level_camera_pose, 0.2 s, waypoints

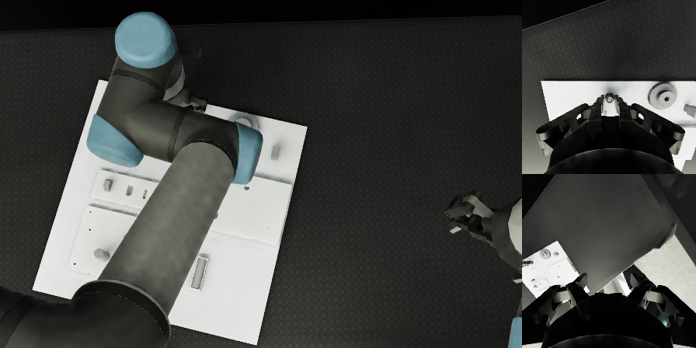R 274 781 98, -2 100 -1, 77 1 -64, 85. L -150 1060 371, 0 100 1, 97 0 -23, 22. Camera 1099, 0 97 24, 100 0 0
R569695274498600499577501436085 L463765343500600501597500477022

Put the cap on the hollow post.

L463760343500600500597500477022
